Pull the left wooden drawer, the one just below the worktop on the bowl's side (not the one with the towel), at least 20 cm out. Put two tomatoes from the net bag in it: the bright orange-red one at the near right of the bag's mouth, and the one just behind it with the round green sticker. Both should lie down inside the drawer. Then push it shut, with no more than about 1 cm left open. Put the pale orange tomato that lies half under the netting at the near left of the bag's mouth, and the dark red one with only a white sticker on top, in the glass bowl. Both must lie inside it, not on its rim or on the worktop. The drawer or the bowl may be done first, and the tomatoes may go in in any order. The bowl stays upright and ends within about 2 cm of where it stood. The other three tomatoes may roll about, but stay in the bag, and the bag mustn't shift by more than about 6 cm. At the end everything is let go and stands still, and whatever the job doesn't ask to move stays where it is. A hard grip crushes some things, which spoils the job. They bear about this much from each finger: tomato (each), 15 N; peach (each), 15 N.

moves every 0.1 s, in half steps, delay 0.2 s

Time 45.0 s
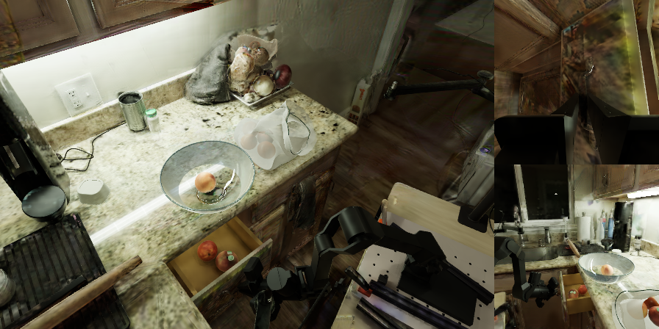C546 R490738352415547523465416541008

R432494577530506521492
R435494576532508520492
R444494565525508516492
R451494555517506511492
R466496536509504505492
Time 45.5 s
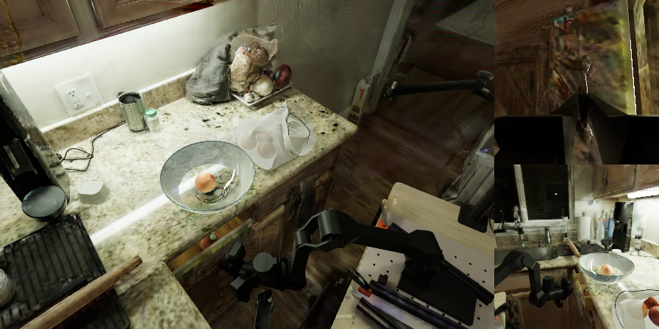C546 R474738371410524537482404519009

R476496528
R483498518
R485496515
R492496510
R496498503
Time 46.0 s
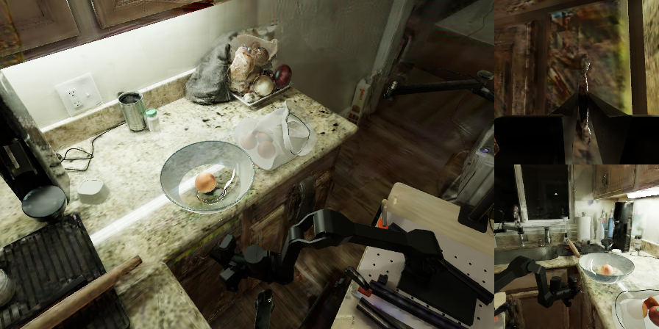C546 R468738377411522540484403516009

hold
R497496501
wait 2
R500498500499500502517
R502498496499500502517
R501498498500500500515
hold
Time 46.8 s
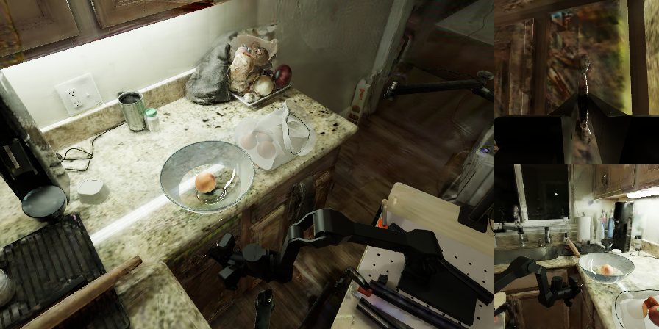C546 R467737378410520540485402516028

R516504493
R527502488
R552488476
R569474470
R569440470482500504500
